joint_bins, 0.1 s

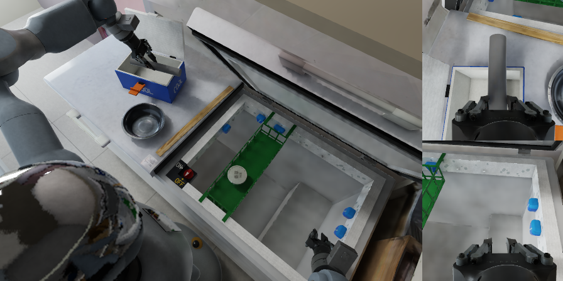R joints -80 -43 6 128 120 11 11, 423 -356 57, 61 9 -78, 14 -99 0, 24. L joints 93 28 -46 -65 -49 1 68, 527 539 180, 30 -23 -92, -91 -37 -21, 31. Camera 117 -136 883, 36 31 -88, 65 -76 0

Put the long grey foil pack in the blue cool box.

128 128 128 128 128 128 128 60 130 128 127 132 128 124 128 63
